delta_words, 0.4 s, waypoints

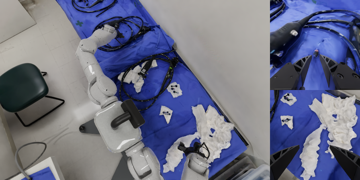R 335 1134 1, 18 91 36, 89 1 -45, 89. L -135 1273 936, 23 81 54, 91 1 -41, 34. Camera 1301, 0 95 32, 100 0 0

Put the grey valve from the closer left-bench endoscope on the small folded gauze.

R right 0 open 1 L right 7 down 15 away 12 tipaway 0 close 34
